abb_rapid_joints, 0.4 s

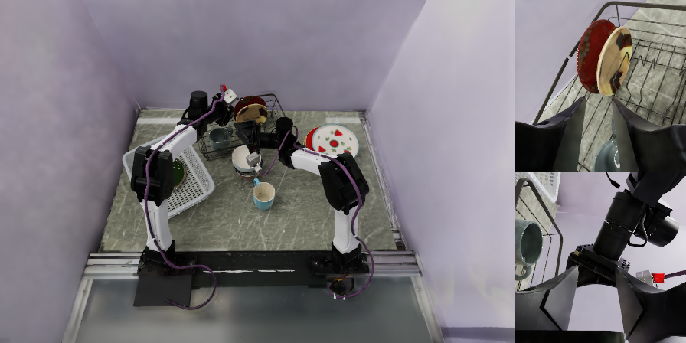R joints 28 115 72 38 -54 -99, 429 61 240, 12 99 -5, -9 7 99, 48. L joints -14 119 92 6 26 26, 567 98 196, 71 -63 -31, -70 -66 -27, 35. Camera -178 3 969, 51 -2 -86, -1 -100 1
T_ROB_R: MoveAbsJ [28.3,114.8,72.2,38.0,-54.2,-99.0], vmax, fine, tool0;
T_ROB_R: g_MoveTo 47.5;
T_ROB_L: MoveAbsJ [-14.4,118.9,92.0,6.4,25.5,26.0], vmax, fine, tool0;
T_ROB_L: g_MoveTo 35.2;

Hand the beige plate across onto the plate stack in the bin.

T_ROB_R: MoveAbsJ [27.2,113.5,69.4,39.6,-56.9,-100.8], vmax, fine, tool0;
T_ROB_R: g_MoveTo 48.3;
T_ROB_L: MoveAbsJ [-15.7,125.8,93.8,13.7,22.6,28.3], vmax, fine, tool0;
T_ROB_L: g_MoveTo 35.8;
